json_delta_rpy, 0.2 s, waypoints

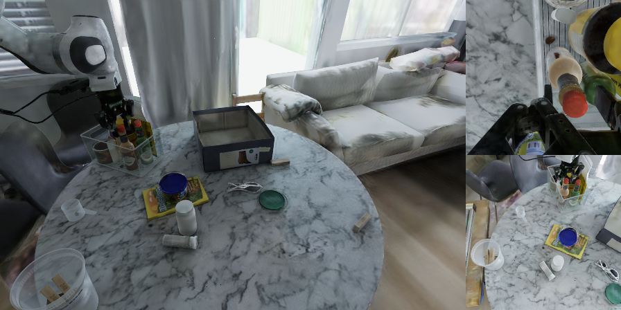R 598 216 162, -1 0 -100, 99 16 -1, 50. Camera 237 -516 577, 66 47 -58, 58 -81 0

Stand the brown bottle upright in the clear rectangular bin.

{"arm": {"position": {"x": 0.1, "y": 0.3, "z": 9.3}, "rotation": {"roll": 0.1, "pitch": 0.1, "yaw": 0.0}}}
